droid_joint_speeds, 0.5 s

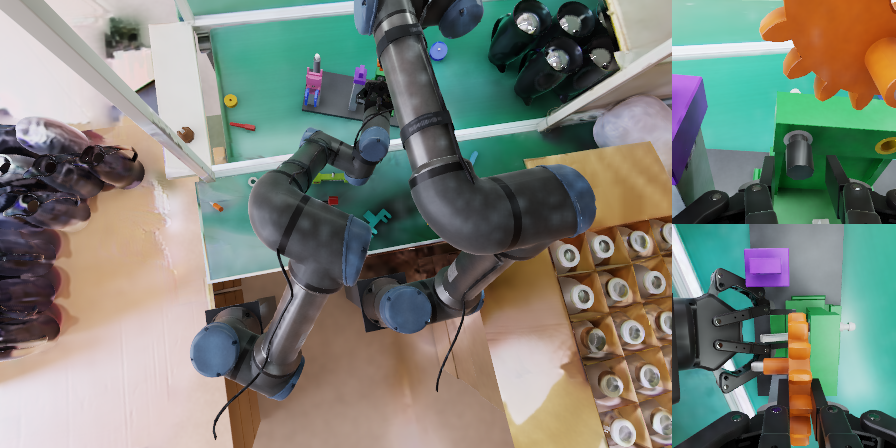R joints -88 -114 -70 -87 90 -70, 664 -349 262, 0 0 -100, 95 -32 -1, 15. L joints -125 -139 -88 17 101 -15, 661 -328 112, 81 -33 -49, -31 -94 12, 36. Camera 140 -14 994, 13 -11 -99, -18 -98 8

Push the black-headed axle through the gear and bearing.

[0.00, 0.00, 0.00, 0.00, 0.00, 0.00, 1.00, 0.00, 0.00, 0.00, 0.00, 0.00, 0.00, 1.00]
